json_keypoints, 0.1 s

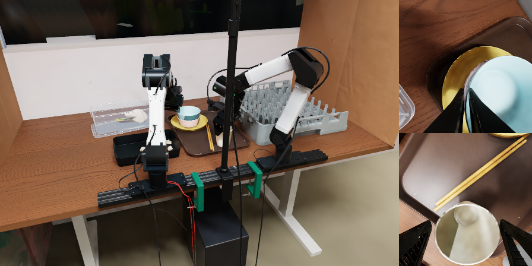R 211 -81 86, 24 20 -95, 63 -78 0, 90. L 479 50 75, 39 -42 -82, -52 -84 18, 6. Camera -823 367 688, 83 -27 -49, -31 -95 0
{"right": {"points": [181.6, -105.2, 200.3, 176.4, -38.2, 86.7, 245.5, -123.4, 86.3]}, "left": {"points": [432.6, 99.4, 173.8, 472.8, 38.8, 77.5, 486.2, 60.2, 73.0]}}

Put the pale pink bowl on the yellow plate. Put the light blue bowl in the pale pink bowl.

{"right": {"points": [181.9, -105.3, 200.3, 176.5, -38.1, 86.7, 245.9, -123.7, 86.2]}, "left": {"points": [432.6, 99.4, 173.8, 474.3, 41.2, 77.0, 484.7, 57.9, 73.5]}}
